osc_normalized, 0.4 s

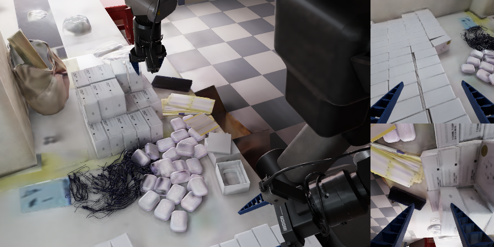R 383 -420 190, -1 -22 -98, 100 -2 -1, 66. L 342 313 235, 79 -22 -58, -27 -96 -1, 101. Camera 583 626 871, -23 -71 -67, -95 31 0

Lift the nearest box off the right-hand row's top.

[-0.013, -0.020, -0.091, -0.003, -0.003, 0.002, -0.31, 0.000, 0.000, 0.000, 0.000, 0.000, 0.000, -1.00]
